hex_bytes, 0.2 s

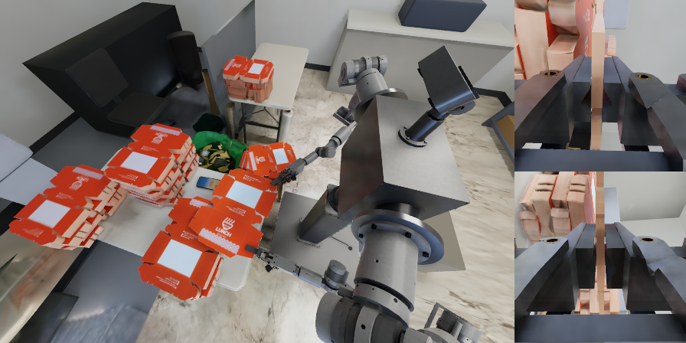R 84 822 433, -80 5 -59, -7 -100 2, 6. L -40 824 115, -92 7 40, -6 -100 2, 6. Camera 1051, 0 85 53, 100 0 0

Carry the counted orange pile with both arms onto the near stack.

724823ABA8069327E2FFF9B07FF81A7FF9767E8FFF
